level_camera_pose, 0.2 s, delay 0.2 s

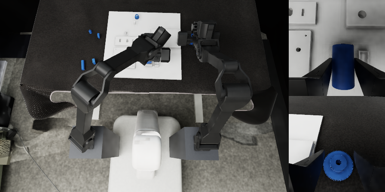R 240 778 556, 0 59 81, 100 0 0, 46. L 15 782 438, 1 90 45, 100 0 -3, 30. Camera 838, 0 96 29, 100 0 0
R560694389500559581600500500046 L504696360501590545600500497030

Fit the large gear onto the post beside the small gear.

R560703389500559581600500500046 L504697360502589545600500496025
